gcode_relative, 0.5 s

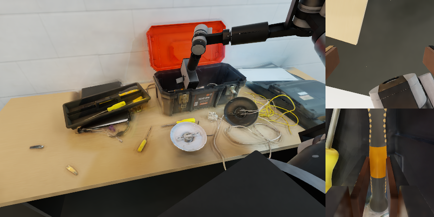R 678 -488 42, 37 -13 -92, 86 -32 39, 12. L 493 462 278, 0 1 -100, -100 0 0, 74. Base. Head -30 42. Camera 121 -30 539, 64 -37 -67, -50 -87 0

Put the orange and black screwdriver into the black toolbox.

T1 G91 G1 X0.0 Y0.3 Z-10.6 A0.0 B0.0 C0.0 S0.0
